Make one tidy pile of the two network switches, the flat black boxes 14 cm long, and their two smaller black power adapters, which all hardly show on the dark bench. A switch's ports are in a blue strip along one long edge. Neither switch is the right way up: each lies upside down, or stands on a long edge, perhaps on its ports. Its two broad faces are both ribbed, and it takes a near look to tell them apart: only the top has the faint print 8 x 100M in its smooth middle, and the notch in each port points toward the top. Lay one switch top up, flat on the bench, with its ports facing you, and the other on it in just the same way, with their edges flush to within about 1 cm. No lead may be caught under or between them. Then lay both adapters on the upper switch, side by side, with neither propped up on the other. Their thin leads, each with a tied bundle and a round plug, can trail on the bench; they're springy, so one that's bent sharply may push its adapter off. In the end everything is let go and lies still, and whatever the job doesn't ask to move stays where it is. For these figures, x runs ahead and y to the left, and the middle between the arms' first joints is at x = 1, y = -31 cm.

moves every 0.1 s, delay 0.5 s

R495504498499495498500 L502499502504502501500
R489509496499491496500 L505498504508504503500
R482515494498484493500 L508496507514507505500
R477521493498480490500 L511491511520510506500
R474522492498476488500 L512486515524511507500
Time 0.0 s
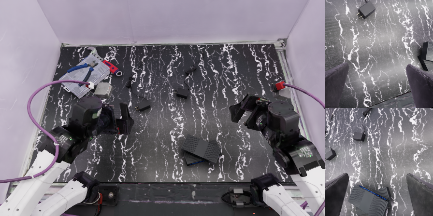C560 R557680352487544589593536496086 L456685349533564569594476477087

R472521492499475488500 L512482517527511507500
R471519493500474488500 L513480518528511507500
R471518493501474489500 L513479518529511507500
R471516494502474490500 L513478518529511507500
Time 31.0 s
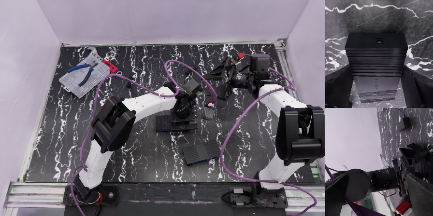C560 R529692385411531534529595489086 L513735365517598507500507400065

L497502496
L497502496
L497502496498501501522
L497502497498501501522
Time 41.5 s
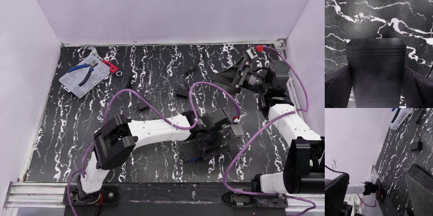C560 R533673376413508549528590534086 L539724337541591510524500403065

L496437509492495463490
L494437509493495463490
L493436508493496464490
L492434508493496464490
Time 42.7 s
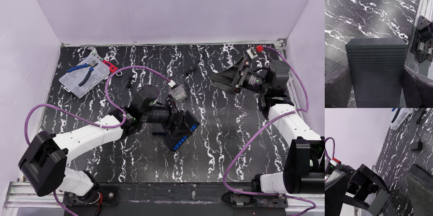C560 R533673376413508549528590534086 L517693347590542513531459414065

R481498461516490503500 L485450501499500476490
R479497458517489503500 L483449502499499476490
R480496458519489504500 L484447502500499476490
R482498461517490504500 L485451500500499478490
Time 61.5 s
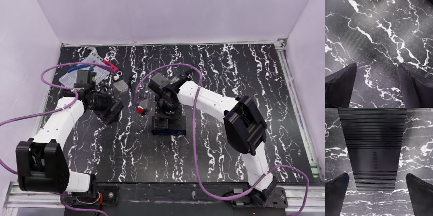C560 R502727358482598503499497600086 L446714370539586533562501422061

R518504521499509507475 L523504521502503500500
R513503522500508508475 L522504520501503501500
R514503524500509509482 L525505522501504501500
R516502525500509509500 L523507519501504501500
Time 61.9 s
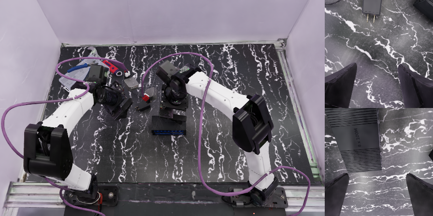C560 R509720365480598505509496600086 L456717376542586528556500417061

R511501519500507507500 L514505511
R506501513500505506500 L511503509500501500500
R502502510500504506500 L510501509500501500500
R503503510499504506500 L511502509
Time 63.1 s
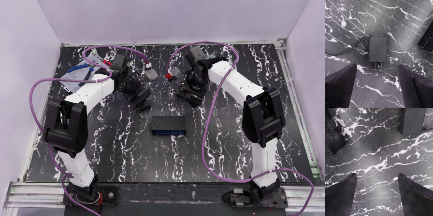C560 R523722381471595512531497595061 L472721390545586525547501412061

R498504502498501503500
R499504502498501502500 L502501499
R499504502498501502500 L502501499
R499504502
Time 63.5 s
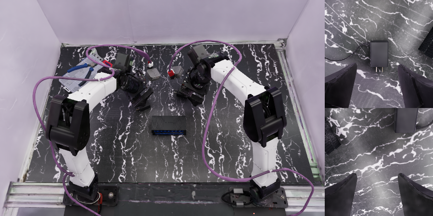C560 R524722383470594513533497594061 L474721391545586525546502411061

R499504502
R498504502
R498504501
R499503502
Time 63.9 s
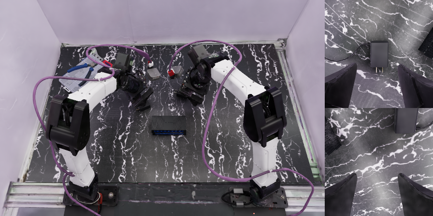C560 R524722383469594513534498594061 L474721391545586525546502411061

hold
R499498502
R499497501
hold
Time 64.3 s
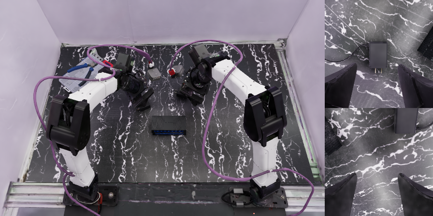C560 R524723383468594512535500594061 L474721391545586525546501411061

hold
hold
L500511501500501500500
L501520502
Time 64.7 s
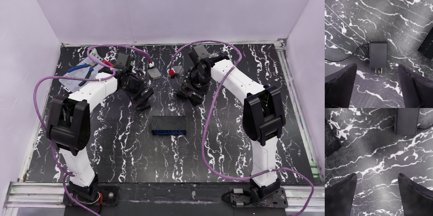C560 R524723383468594512535500594061 L474721391545586525546502411061

L501522501
L500526497
L499525494
L499523494
L499522495
L498519494
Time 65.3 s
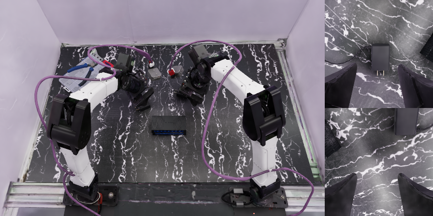C560 R524723383468594512535500594061 L475723393545585526546502411061

L498517494
L498517493
L498517493
L498518492
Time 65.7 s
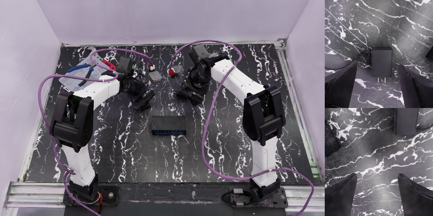C560 R524723383468594512535500594061 L475728393545585526546502411061

L497516492
L498512492
L498510492
L498509491
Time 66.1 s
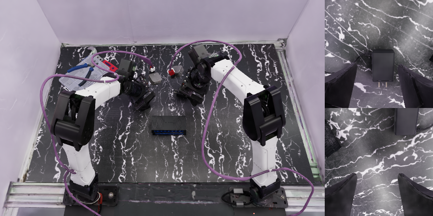C560 R524723383468594512535500594061 L475731393545585526546503411061

L497509491498501501500
L497509491497502501500
L498508492497501501460
L499504495499501501460
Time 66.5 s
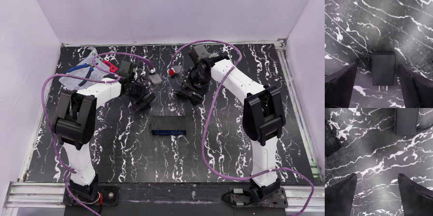C560 R524723383468594512535500594061 L475733394545585527546503411061

L499503496499501501460
L499503496499501501467
L499503496499501501467
L499503496499501501467
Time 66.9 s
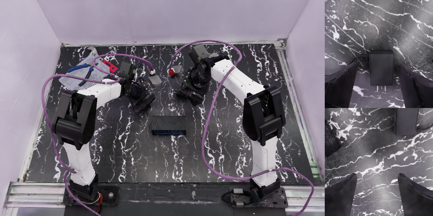C560 R524723383468594512535500594061 L475734393545585526546502411055

L499503496
L499503496
L499503496
L499503496
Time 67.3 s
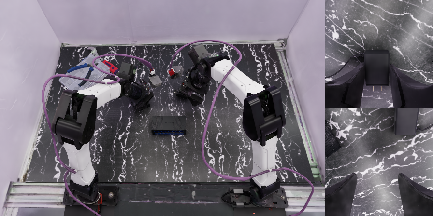C560 R524723383468594512535500594061 L475734392545585526546502411034

R501500513501501501500 L499489496
R502501527501503502500 L499476496
R502502539501504503500 L501462492499503501490
R505509543499505502500 L505448490499504500490
R507518533495505501500 L507441493502505499490
R506519522494503501500 L515441489505509498490
R504516516494502501500 L521447480506514497490
R502513512494501502500 L523456475504515497490
R502512507494501501500 L527463471504518496490
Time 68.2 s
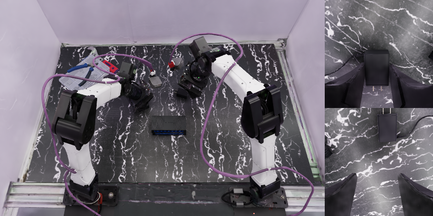C560 R523719393466592519537495593061 L474734390544587521545499411034

R502515501494500501500 L527467470503519496490
R503516495493500500500 L524469474504517495490
R502515495494500500500 L523471474503516495490
R502515496494500501500 L520473477503514495490
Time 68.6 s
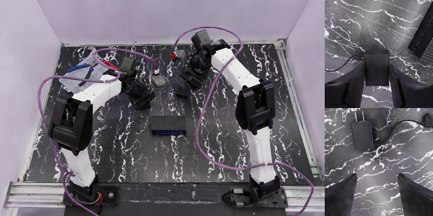C560 R524721402466592521541494591061 L478724384544588517536500407034

R502515497494500501500 L518476479503512495490
R502514497495500501500 L516478481502510495490
R502510498497500500500 L513479485502508495490
R500502499 L510482487502506495490
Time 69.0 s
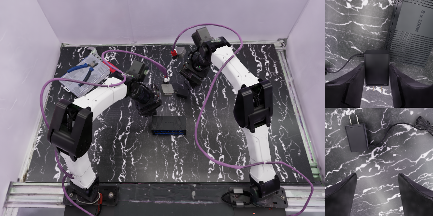C560 R524721404465591521542495591061 L486721374546588508519500402034

L508485489502505495490
L508486490502505495490
L510485492502505494490
L511485493503505494490
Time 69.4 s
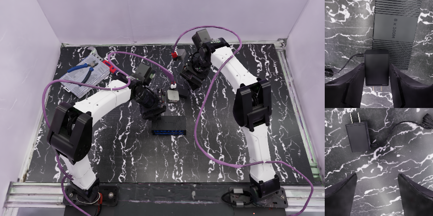C560 R525724403465592517542499591061 L491719368547588504507500400034

L510485494503504494490
L509484496503503494490
L508482499503502494490
L508482501503502494490
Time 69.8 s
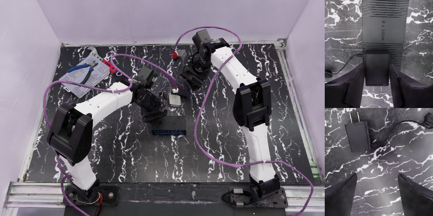C560 R525725403465592516542500591061 L492720364546589500503499400034

L507482501503501494490
L507482501503501494490
L507482501503501494490
L507483501503501494490
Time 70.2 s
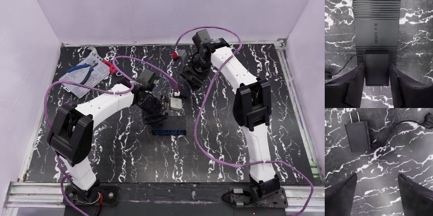C560 R525725403465592516542500591061 L493721362546589499500499400034

L506487502502501496490
L504492502
L503497503
R501498501 L502497504
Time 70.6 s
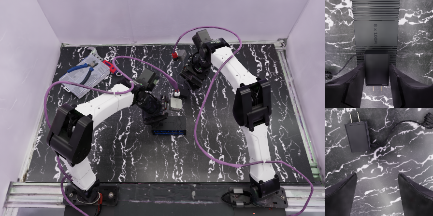C560 R525725403465592516542500591061 L493720362547588499499499400034

R500498501 L502498504
R500498501 L501498503
R500498501
R500498501
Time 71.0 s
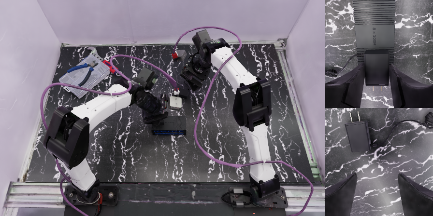C560 R525725403465592516542500591061 L494717361551586499498500400034

R500498501 L499502500
R500498501 L499502500
R500498501 L499503500
R500498501 L499503500
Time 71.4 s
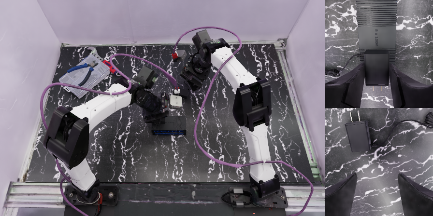C560 R525725403465592516542500591061 L495715362551586500498502400034

R500498501 L499503500
R500498501 L499503500
L499503499
L499503499
L499502499
L499502500
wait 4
L500504500500499500490
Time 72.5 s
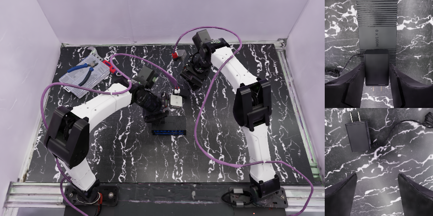C560 R525724403465592516542500591061 L495716362551586500498501400034

L501508501
L501508501
L501511501500498500490
L501512500
L501515500
L500518498
L499519497
L499516497
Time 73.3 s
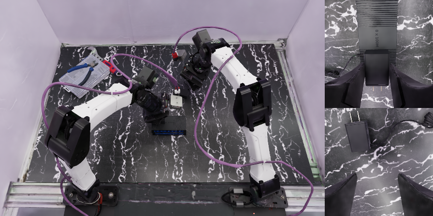C560 R525724403465592517542500591061 L495716362551586500498501400034

L499512497
L499510498
L498510497
L498510497
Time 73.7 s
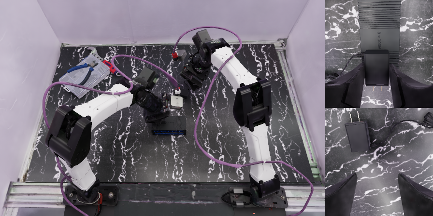C560 R525724403465592517542500591061 L496718363552586501498502400034

L498510496
L498508497
L499504499
L498504499
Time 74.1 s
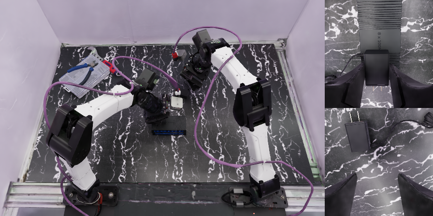C560 R525724403465592517542500591061 L496719363552585501498502400034

L498504498
L498504498
L498504498500499501528
L498504498500500501528
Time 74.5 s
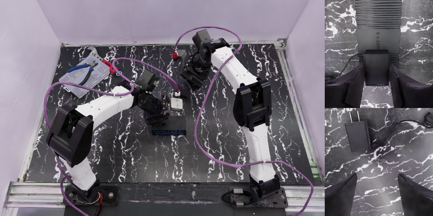C560 R525724403465592517542500591061 L496721363552586501499502400034

L498504498500500501527
hold
L499497502
L499497501
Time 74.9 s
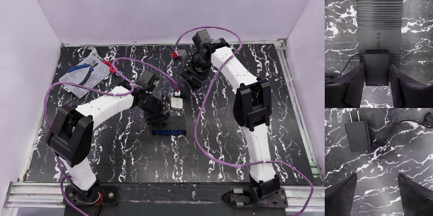C560 R525724403465592517542500591061 L496721363552585501500502400034

L500497501
R491501498500498500500 L500487501
R482502497500496501500 L500477501
R471503495500494501500 L500465501
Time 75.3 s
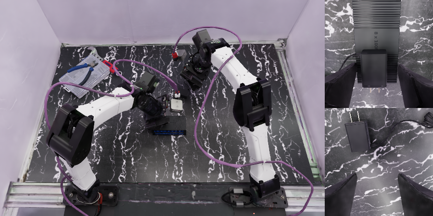C560 R525724403465592517542500591061 L495722362551586501500501400061

R462504494500492501500 L501453502
R461508493499492501500 L496453504501498499500
R466518491496492500500 L489456503501497500500
R482524491493495498500 L475468508500492500500
R493524492492498498500 L464476515500488500500
R500521493493499498500 L462482518500488500500
R501517493494500498500 L461485521501487499500
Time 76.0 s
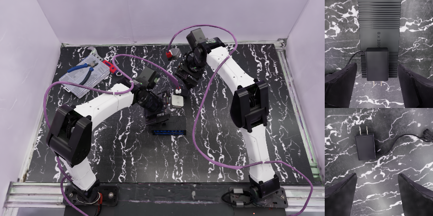C560 R517720403462590519537496593061 L496716363551586501500501400061

R501517494494500498500 L463486520501487499500
R501517494494500498500 L465486520502488499500
R501516495494500499500 L465486520502488499500
R500513496496499499500 L469486517502490499500
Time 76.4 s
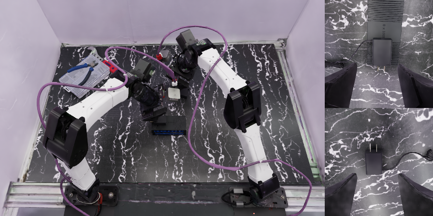C560 R510721402461590518532495595061 L491710366550586504506501400061

R499506497 L473486515502491499500
R499499499 L477485513503492499500
R498497500 L484485510503494499500
R499497500 L487485510503495499500
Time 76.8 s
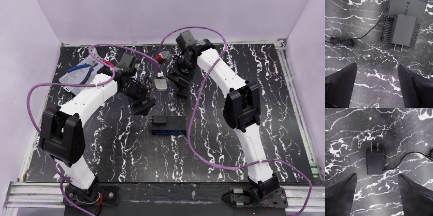C560 R510723402462591516532497595061 L479710374549587509519500402061

R499497500 L488486510503496499500
R500497501 L487485510503495499500
R500497501 L486486510503495499500
R500497501 L487488509502496499500
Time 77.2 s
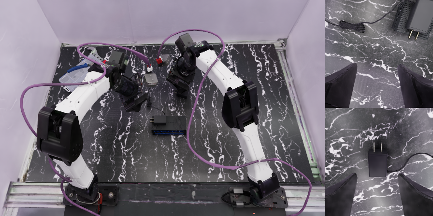C560 R510726400463592512532500595061 L471710378548587513528499404061

R500497501 L487488509502496499500
R500497501 L488488509502496499500
R500497501 L491489507502497499500
R500497500 L494490505
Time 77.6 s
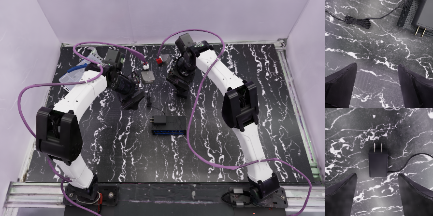C560 R510726400462592512531500595061 L469709380547587515531500405061

R500497501 L496490504
R500497501 L496490504
R500497501 L496490504
R500498500 L496491503
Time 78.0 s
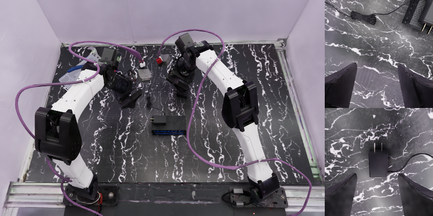C560 R510726400462592512531500595061 L466709382547586518534500406061

R500498500 L498494501
R500498500 L499496499
R500498500 L501497499
R500498500 L501497499
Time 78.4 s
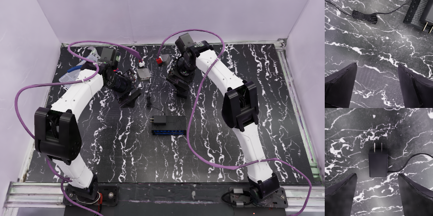C560 R510726400462592512531500595061 L465708382547586518535501406061

R500498500 L501497500
R500498501 L501498500
R499498501 L501498500
L501498500
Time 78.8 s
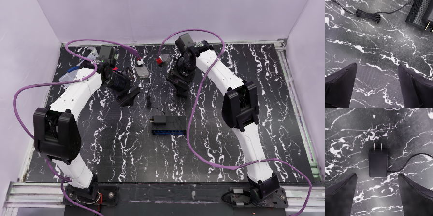C560 R510726400462592512531500595061 L464707383547586519536501407061

L501498500
hold
hold
hold
